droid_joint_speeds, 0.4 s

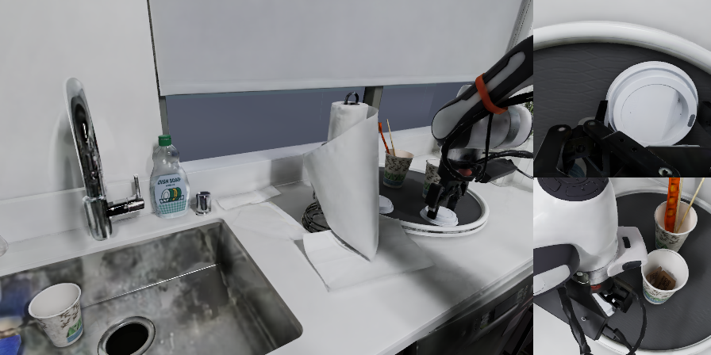R joints -1 27 -13 -116 10 142 -30, 583 -147 31, -1 0 -100, -15 99 0, 84. Camera 123 563 437, 84 -35 -41, -37 -93 3

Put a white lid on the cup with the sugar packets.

[0.00, 0.00, 0.00, 0.00, 0.00, 0.00, 0.00, 0.53]
